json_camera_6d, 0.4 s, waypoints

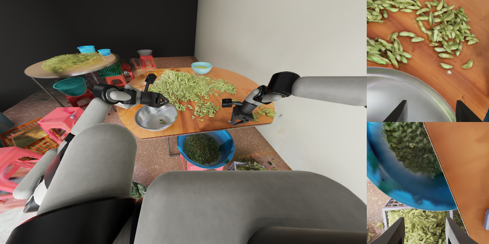R 259 -1 531, -22 63 74, 24 -70 67, 32. L -95 -110 536, 70 -4 71, 69 28 -67, 37. Base. Camera 468, 0 -70 -72
{"right": {"position": [0.259, -0.001, 0.531], "rotation": [-0.945, -0.328, -0.007, 0.239, -0.702, 0.671], "gripper": 0.032}, "left": {"position": [-0.095, -0.110, 0.536], "rotation": [0.171, -0.961, -0.219, 0.689, 0.275, -0.671], "gripper": 0.037}, "base": [0.000, 0.000, 0.000]}

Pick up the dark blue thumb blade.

{"right": {"position": [0.314, -0.039, 0.581], "rotation": [-0.908, -0.414, -0.062, 0.270, -0.691, 0.670], "gripper": 0.033}, "left": {"position": [-0.015, -0.102, 0.525], "rotation": [0.205, -0.971, -0.123, 0.428, 0.203, -0.881], "gripper": 0.036}, "base": [0.000, 0.000, -0.001]}
